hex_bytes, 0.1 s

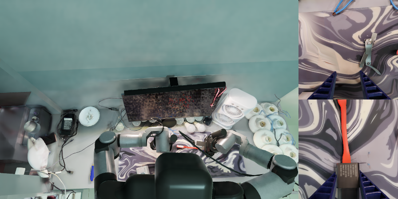R 321 1255 214, -29 96 4, 14 0 99, 37. L 46 1200 208, 0 100 8, 100 0 0, 43. Camera 1274, -2 91 41, 100 2 0

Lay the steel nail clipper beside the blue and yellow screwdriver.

800800800800800800FFF83489D8868087F97FB935
